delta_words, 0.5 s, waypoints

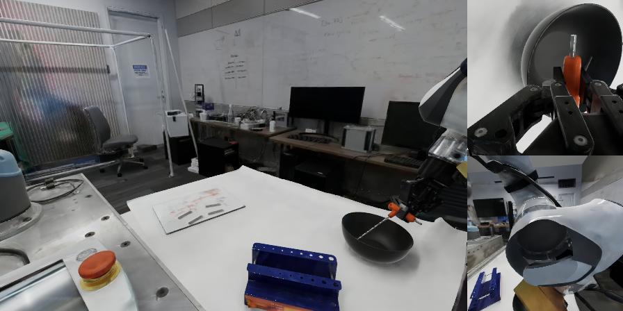R 445 359 523, -49 87 -8, -86 -49 -14, 19. Camera 472, -1 32 95, 100 2 0

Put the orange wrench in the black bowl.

R left 1 down 21 away 12 ccw 1 close 19
